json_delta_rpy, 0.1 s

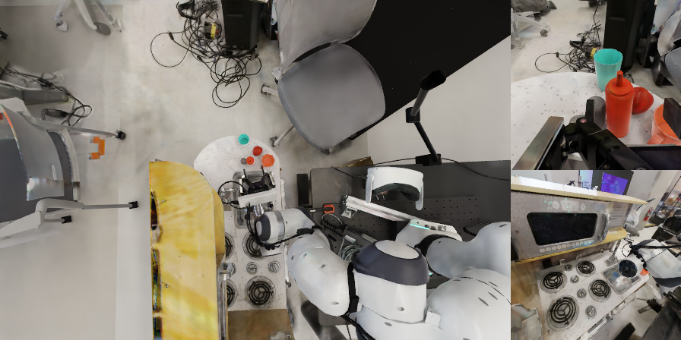R 576 -277 97, 20 -89 -40, -97 -22 1, 70. Camera 565 -215 1078, 0 -6 -100, -100 0 0

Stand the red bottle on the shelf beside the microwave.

{"arm": {"position": {"x": 1.4, "y": -5.5, "z": -2.0}, "grip": 0.80}}
